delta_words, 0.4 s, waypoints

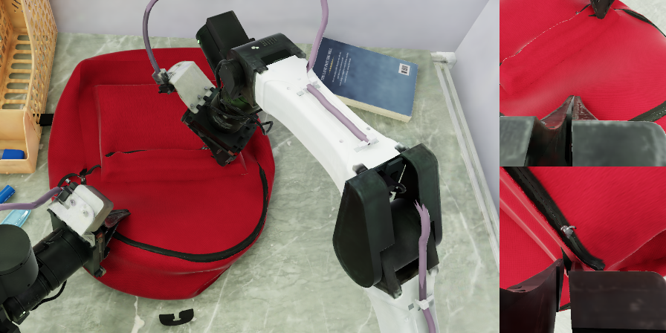R 35 693 428, -30 95 11, 47 5 88, 8. L -105 665 298, 60 16 78, 79 1 -61, 0. Camera 760, 10 86 51, 99 -12 0

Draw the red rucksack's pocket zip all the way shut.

R right 41 up 6 away 11 tipaway 1 tipright 2 close 8 L left 7 down 27 near 10 tipnear 5 tipleft 3
